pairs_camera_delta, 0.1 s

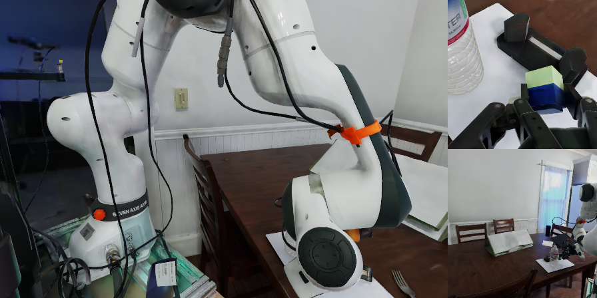R 276 284 573, 42 43 80, 86 10 -50, 44. Camera 497, 0 -95 -30

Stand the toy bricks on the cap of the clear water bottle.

position x=-19 y=-54 z=-24 rotation rx=-3.0 ry=-6.0 rz=-8.7 grip=-40
